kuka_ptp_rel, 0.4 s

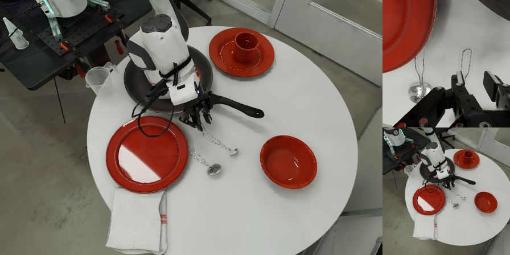R joints -10 49 6 -107 -8 184 -2, 720 -25 62, 45 4 -89, -7 100 1, 32. Camera 922 -329 741, -30 35 -89, 75 67 1

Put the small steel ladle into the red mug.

PTP_REL {A1 0.42, A2 4.36, A3 -0.18, A4 4.47, A5 0.07, A6 -0.16, A7 -0.27}
GRIP(32.1)
